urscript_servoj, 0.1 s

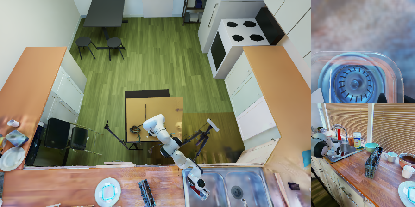R joints 24 62 12 -72 -17 144 134, 654 440 -153, 14 15 -98, -73 -66 -20, 9. Camera 576 -22 1701, -48 3 -88, 7 100 0
servoj([0.4244, 1.0853, 0.2018, -1.2631, -0.2961, 2.5180, 2.3469])
rq_move(227)

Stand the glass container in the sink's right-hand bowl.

servoj([0.4374, 1.1405, 0.1918, -1.1971, -0.3017, 2.5349, 2.3488])
rq_move(255)
